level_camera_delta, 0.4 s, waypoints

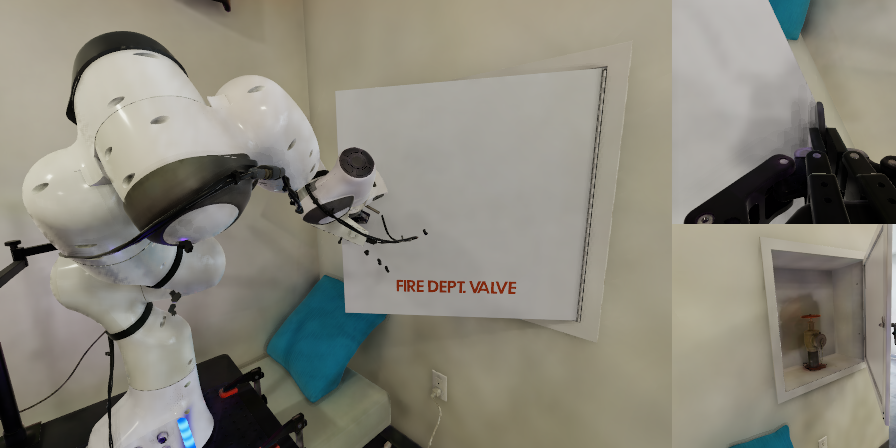R 15 185 955, -7 49 87, -90 -40 16, 8. Camera 526, -1 20 98, 100 5 0

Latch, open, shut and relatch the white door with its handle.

R518501574494512495492
